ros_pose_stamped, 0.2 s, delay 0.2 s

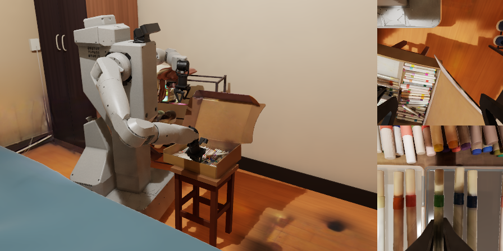R 422 10 20, 11 38 -92, 96 -27 0, 10. L 219 268 301, -3 -4 -100, 0 100 -4, 89. Camera 973 -1649 877, -33 88 -34, 94 35 0
right_pose: {position: {x: 0.4224, y: 0.0097, z: 0.0197}, orientation: {x: -0.781, y: -0.591, z: -0.163, w: 0.121}}
right_gripper: {position: 0.0098}
left_pose: {position: {x: 0.2190, y: 0.2679, z: 0.3015}, orientation: {x: 0.002, y: -1.000, z: 0.021, w: 0.014}}
left_gripper: {position: 0.0890}

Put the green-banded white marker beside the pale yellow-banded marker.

right_pose: {position: {x: 0.4239, y: 0.0074, z: 0.0355}, orientation: {x: -0.783, y: -0.588, z: -0.166, w: 0.118}}
right_gripper: {position: 0.0000}
left_gripper: {position: 0.0889}
